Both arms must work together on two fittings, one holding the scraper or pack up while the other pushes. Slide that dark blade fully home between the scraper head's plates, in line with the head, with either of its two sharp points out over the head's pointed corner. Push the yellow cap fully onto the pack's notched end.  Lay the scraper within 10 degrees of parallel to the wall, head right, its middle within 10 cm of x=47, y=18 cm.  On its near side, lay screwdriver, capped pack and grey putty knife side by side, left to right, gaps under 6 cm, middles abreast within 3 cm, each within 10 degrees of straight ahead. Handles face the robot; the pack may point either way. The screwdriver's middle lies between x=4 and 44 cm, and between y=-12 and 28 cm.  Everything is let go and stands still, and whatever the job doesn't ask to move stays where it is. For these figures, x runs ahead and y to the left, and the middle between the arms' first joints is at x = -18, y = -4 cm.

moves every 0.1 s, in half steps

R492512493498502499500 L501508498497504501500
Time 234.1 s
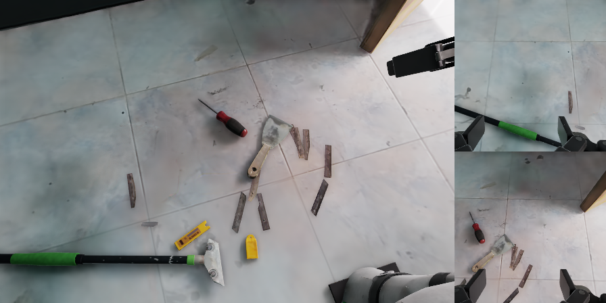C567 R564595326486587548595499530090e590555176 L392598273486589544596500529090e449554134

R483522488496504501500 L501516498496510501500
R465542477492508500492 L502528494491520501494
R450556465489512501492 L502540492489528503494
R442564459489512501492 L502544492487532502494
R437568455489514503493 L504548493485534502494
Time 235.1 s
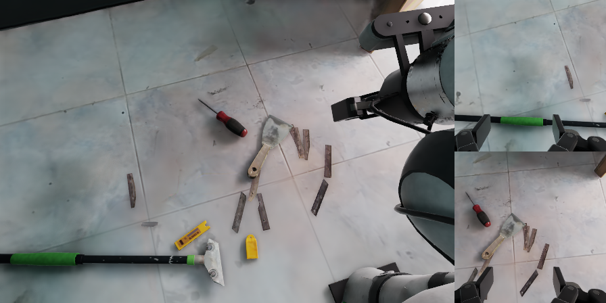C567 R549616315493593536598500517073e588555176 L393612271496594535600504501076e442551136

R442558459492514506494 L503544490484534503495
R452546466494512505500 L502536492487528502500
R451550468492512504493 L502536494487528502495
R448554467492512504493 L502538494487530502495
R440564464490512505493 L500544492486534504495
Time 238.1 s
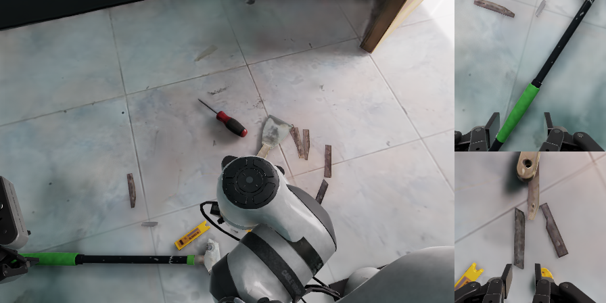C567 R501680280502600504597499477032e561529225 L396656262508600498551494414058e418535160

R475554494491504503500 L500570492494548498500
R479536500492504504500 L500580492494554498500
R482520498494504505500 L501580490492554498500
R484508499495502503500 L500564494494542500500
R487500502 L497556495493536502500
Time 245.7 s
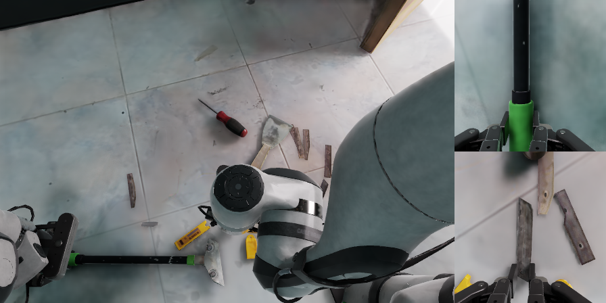C567 R497692279500600500597501474018e559532260 L397691258506599488499488401031e419529208

R508494507
R508496507503500499482 L500500500500500500470
R507496504503500499485 L500500500500500500470
R507496504503500499486 L500500500500500500470
R505496504
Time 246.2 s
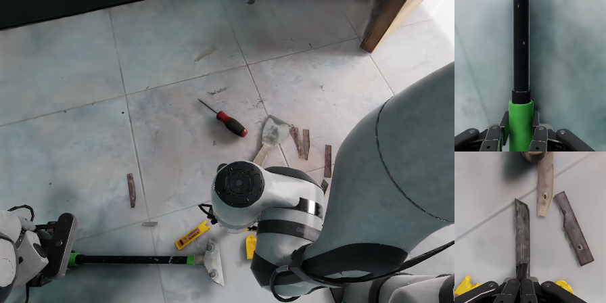C567 R497692279500600500597500474000e559532260 L397691258506599488499488401031e419529208

R500500500500500500500
R500500500
hold
hold
R499502497500500500514
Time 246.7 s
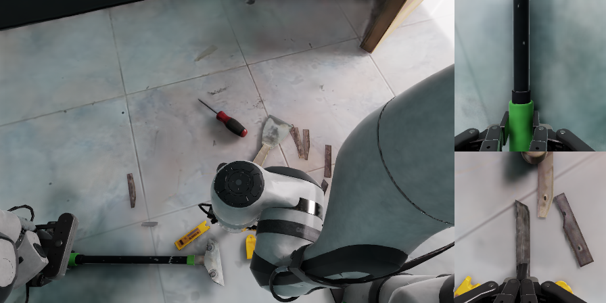C567 R497692280500600500597500474000e559532260 L397691258506599488499488401031e419529208

R499502497500500500512
R499502497500500500525
R499502497498500499514
R499502497498500499512
hold
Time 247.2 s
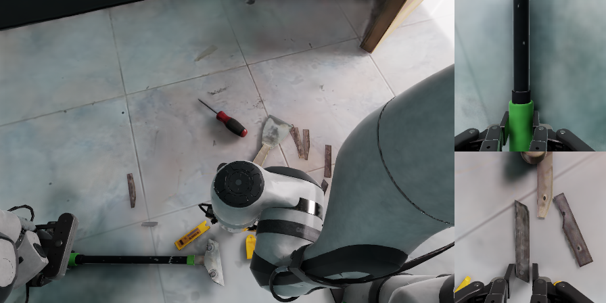C567 R497692280500600500597500474026e559532260 L397691258506599488499488401031e419529208

R496502499
R496504499
R496504499
R496506499
R496506499
R494506498
R495506496
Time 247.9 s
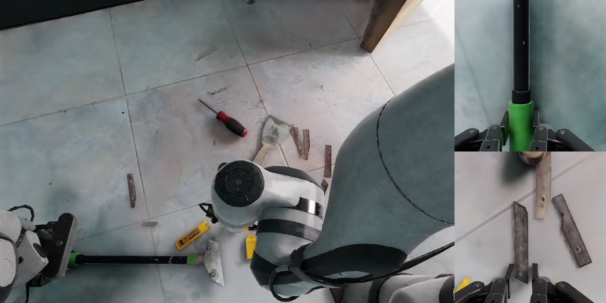C567 R498692280500600500597500474025e559532260 L397691258506599488499488401031e419529208

R493506496
R493506496
R492506498
R494504498
R496502499
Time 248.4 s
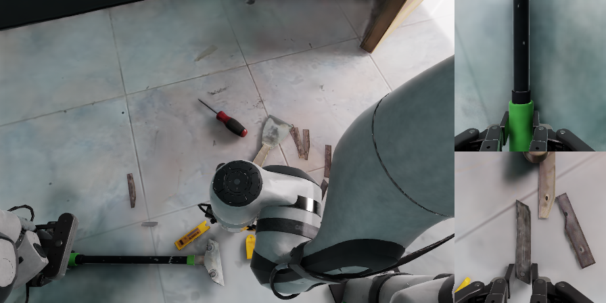C567 R497693280500600500597500475025e559532261 L397691258506599488499488401031e419529208

R500500500
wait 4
R503500499500500500494
R503500499500500500494
R503500499500500500494
hold
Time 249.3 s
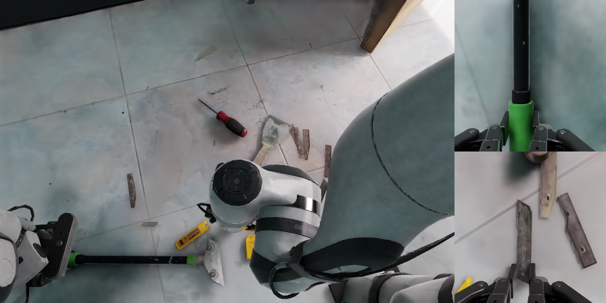C567 R497693280500600499597500475019e559533262 L397691258506599488499488401031e419529208

hold
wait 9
R503500499500500500481
R503500499500500500481
R503500499500500500481
R503500499500500500483
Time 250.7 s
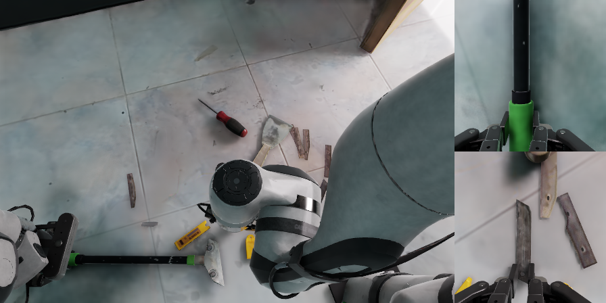C567 R497693280500600499597500475017e559533262 L397691258506599488499488401031e419529208

R503500499500500500483
R503500499500500500483
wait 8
R503498499
R503496499
R504488501
R503480503
R505462510
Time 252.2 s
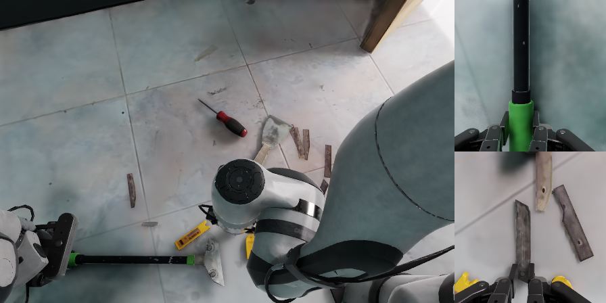C567 R497692277499600495596500473017e559532259 L397691258506599488499488401031e419529207

R505446523507496498490 L500498500
R511436543511492497490 L498476499
R517432558516488497490e483484306 L496454499
R522436576518478502490e490490344 L496430501
R517440585519468506490 L496408511506494495490
